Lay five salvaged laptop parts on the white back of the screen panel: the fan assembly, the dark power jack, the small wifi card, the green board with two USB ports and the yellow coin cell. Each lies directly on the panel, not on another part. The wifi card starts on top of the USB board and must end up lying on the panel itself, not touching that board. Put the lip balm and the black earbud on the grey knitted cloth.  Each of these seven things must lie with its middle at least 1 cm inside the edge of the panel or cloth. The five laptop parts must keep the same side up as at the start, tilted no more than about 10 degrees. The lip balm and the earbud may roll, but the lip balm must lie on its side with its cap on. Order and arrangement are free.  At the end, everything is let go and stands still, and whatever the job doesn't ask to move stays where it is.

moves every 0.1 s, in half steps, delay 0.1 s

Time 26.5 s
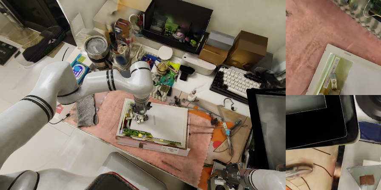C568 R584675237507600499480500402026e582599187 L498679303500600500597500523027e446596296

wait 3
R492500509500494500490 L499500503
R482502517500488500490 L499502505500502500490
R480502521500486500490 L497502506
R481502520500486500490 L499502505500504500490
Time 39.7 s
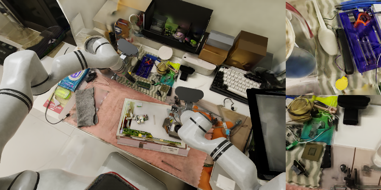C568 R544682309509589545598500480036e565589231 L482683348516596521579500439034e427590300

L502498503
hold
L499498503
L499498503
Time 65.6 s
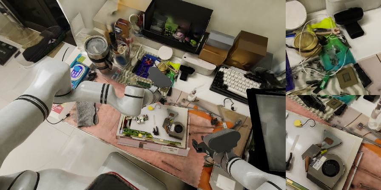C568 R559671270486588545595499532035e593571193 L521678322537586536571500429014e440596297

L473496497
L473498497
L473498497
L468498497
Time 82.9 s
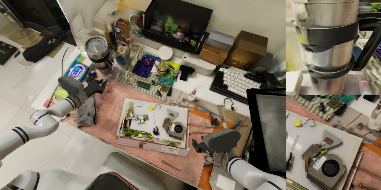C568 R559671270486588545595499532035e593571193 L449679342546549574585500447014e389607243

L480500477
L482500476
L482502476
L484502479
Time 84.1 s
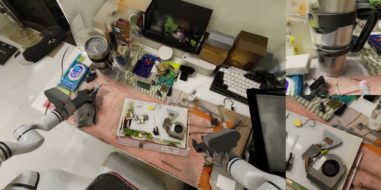C568 R559671270486588545595499532035e593571193 L439679330546549574585500447014e384600234

L479502475
L479502475
L479504475
L484502479
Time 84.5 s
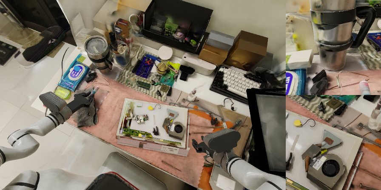C568 R559671270486588545595499532035e593571193 L435680325546549574585500447014e383598232

L484502479
L483502478e489484497
L479502475e488482495
L476500479
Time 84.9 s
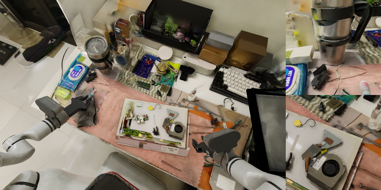C568 R559671270486588545595499532035e593571193 L432680321546549574585500447014e382596230

L480502477
L483502478
L485502481
L486504483
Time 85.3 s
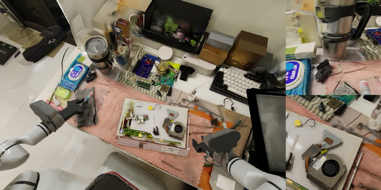C568 R559671270486588545595499532035e593571193 L428680317546549574585500447014e381594228

L488504484
L489502485
L489502485
L489502485
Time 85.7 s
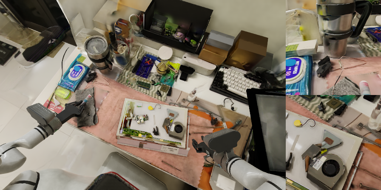C568 R559671270486588545595499532035e593571193 L426680314546549574585500447014e380593227

L490504487
L491504489
L493502492
L497504495
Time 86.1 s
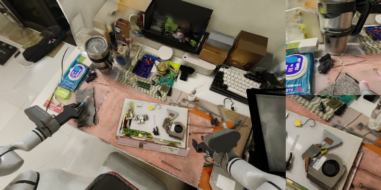C568 R559671270486588545595499532035e593571193 L425681312546549574585500447014e380592227

L497506495
L500508496
L502508496
L503508498
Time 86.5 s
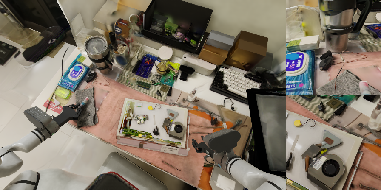C568 R559671270486588545595499532035e593571193 L424682312546550574585500447014e381593227

L502508499
L502506499
L502506496
L502508496
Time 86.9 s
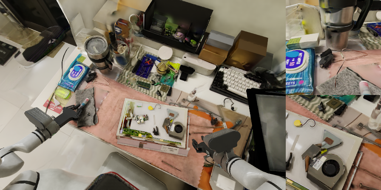C568 R559671270486588545595499532035e593571193 L423684311546550574585500447014e381594227

L503508498
L503506498
L504502500500500500514
L503500498500500500513
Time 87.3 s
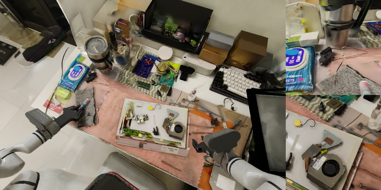C568 R559671270486588545595499532035e593571193 L423685311546550574585500447017e382595228

L502500499500500500510e495496507
Le495496507
hold
hold
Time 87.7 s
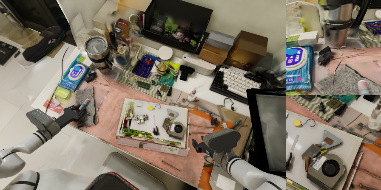C568 R559671270486588545595499532035e593571193 L424685311546550574585500447026e381595228

hold
hold
hold
hold
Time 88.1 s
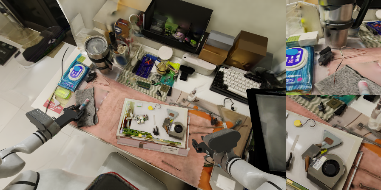C568 R559671270486588545595499532035e593571193 L424685311546550574585500447026e381594228

hold
L498470497
L497438495
L482430485
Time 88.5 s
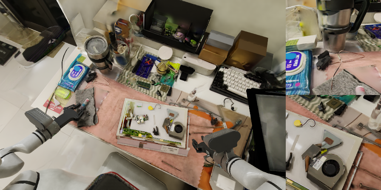C568 R559671270486588545595499532035e593571193 L425678311547548574585500447026e379590227

L473436474
L480466481
L487494494
L496502498
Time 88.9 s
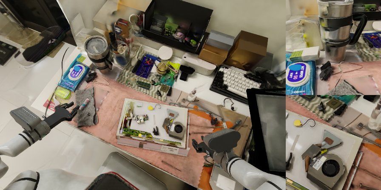C568 R559671270486588545595499532035e593571193 L422670308546549574585500447026e377581223

hold
hold
hold
hold
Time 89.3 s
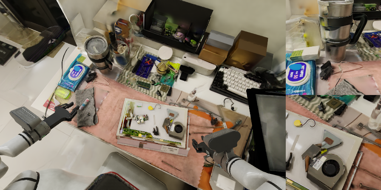C568 R559671270486588545595499532035e593571193 L422670308546549574585500447026e377581223

hold
hold
hold
hold
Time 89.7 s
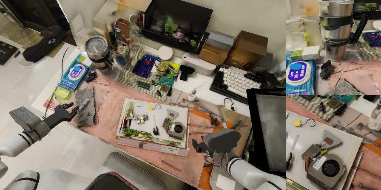C568 R559671270486588545595499532035e593571193 L422670308546550574585500447026e377581223

hold
hold
hold
hold
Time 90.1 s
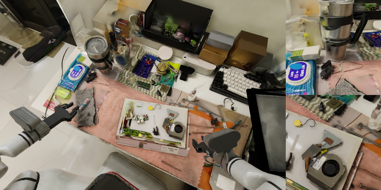C568 R559671270486588545595499532035e593571193 L422670308546550574585500447026e377581223

done
